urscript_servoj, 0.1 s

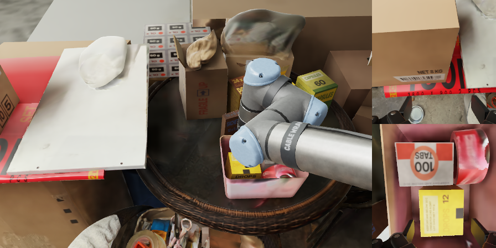R joints -47 -116 -92 -61 89 131, 561 -148 119, 2 0 -100, -100 -2 -2, 85. L joints -44 -52 -110 -85 71 41, 371 546 452, 49 4 -87, 2 -100 -3, 88. Camera -4 7 848, 69 2 -73, 1 -100 -2
servoj([-0.8238, -2.0300, -1.6073, -1.0574, 1.5558, 2.2901]) # right
rq_move(8) # right
servoj([-0.7687, -0.9149, -1.9170, -1.4841, 1.2410, 0.7225]) # left
rq_move(0) # left

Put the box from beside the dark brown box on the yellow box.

servoj([-0.8093, -2.0298, -1.6053, -1.0511, 1.5088, 2.2183]) # right
rq_move(9) # right
